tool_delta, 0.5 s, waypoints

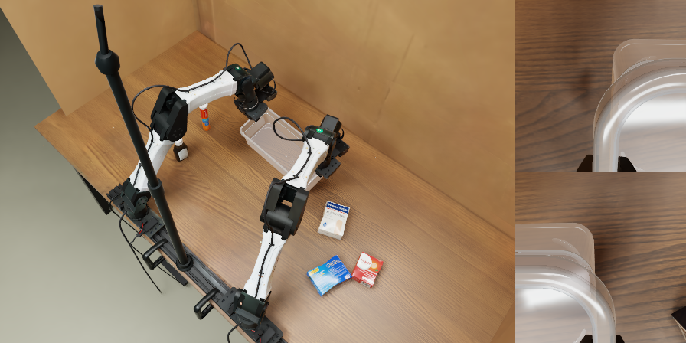R 206 1176 743, 17 97 20, 69 3 -72, 8. L -9 1172 963, 19 97 18, 69 0 -72, 9. Camera 1302, 0 85 53, 100 0 0

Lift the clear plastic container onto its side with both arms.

R512534503495569497492 L510528510501568500491
